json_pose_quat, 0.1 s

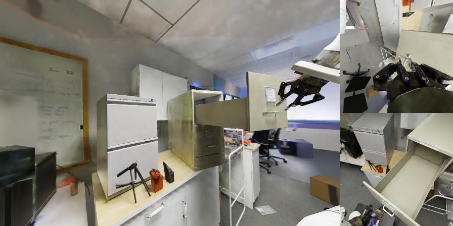R 131 -186 561, 64 -25 -73, 75 -2 67, 26. Camera 49 521 540, 81 -59 2, -59 -81 -3
{"arm": {"position": [0.131, -0.186, 0.561], "rotation": [0.330, 0.695, 0.616, 0.168], "gripper": 0.026}}

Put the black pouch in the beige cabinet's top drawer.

{"arm": {"position": [0.160, -0.108, 0.539], "rotation": [0.316, 0.539, 0.773, 0.107], "gripper": 0.025}}
